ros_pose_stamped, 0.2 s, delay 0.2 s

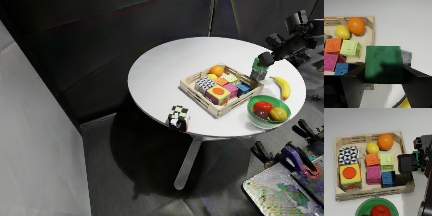R 577 -143 138, 59 10 -80, 15 -99 -2, 43. Camera 105 549 569, 67 -24 -70, -39 -92 -7
pose: {position: {x: 0.5768, y: -0.1426, z: 0.1383}, orientation: {x: -0.946, y: -0.066, z: -0.316, w: 0.031}}
gripper: {position: 0.0431}

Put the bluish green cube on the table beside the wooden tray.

pose: {position: {x: 0.5500, y: -0.1916, z: 0.1317}, orientation: {x: -0.943, y: -0.086, z: -0.319, w: 0.040}}
gripper: {position: 0.0000}
